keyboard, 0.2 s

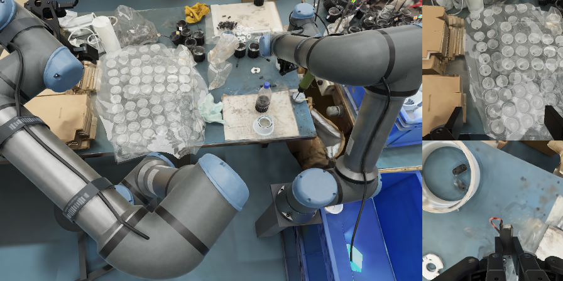R 328 894 827, 0 100 -1, 48 -1 -88, 13. L -389 531 534, -4 87 49, 100 0 10, 88. Camera 961, -1 89 46, 100 1 0

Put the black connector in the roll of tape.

R> x3
